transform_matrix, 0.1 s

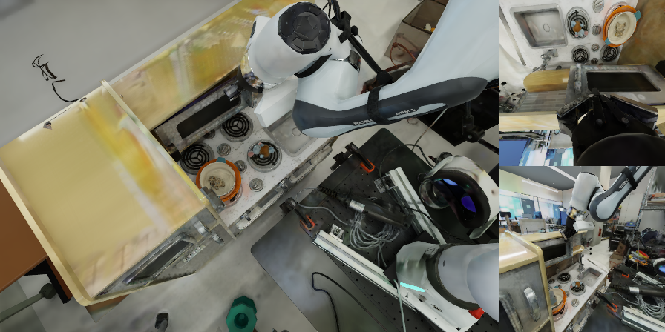R 641 94 391, 45 0 -89, 0 100 0, 0. Camera 306 333 973, 25 -20 -95, -63 -78 0
matrix: -0.895 -0.002 0.446 0.641 -0.001 1.000 0.002 0.094 -0.446 0.001 -0.895 0.391; gripper: 0.000

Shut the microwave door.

matrix: -0.889 -0.028 0.457 0.657 -0.025 1.000 0.013 0.093 -0.457 0.000 -0.890 0.383
